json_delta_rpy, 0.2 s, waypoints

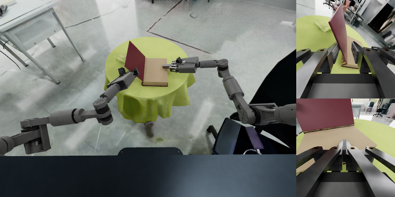R 667 -103 57, 37 83 -41, 92 -40 0, 0. L 562 89 131, 87 -26 -42, -4 -88 47, 30. Base. Camera 63 0 656, 52 1 -85, 0 -100 -2

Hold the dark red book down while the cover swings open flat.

{"right": {"position": {"x": -0.6, "y": -0.6, "z": -2.7}, "rotation": {"roll": -0.4, "pitch": 0.1, "yaw": 0.1}}, "left": {"position": {"x": 0.3, "y": 8.5, "z": -6.0}, "rotation": {"roll": -5.1, "pitch": 1.7, "yaw": 1.9}, "grip": 0.40}}
